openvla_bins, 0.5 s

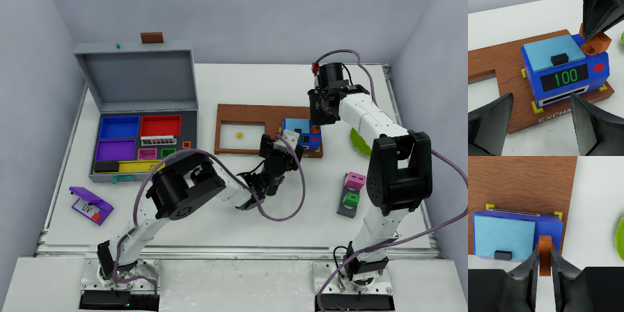R 250 -106 1033, -3 -4 100, 100 -6 2, 14. L 154 -38 1033, 37 -76 53, 93 33 -19, 66. Camera 976, 0 -49 -87

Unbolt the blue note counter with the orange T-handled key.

125 129 128 129 93 63 1 128 128 128 128 128 128 192
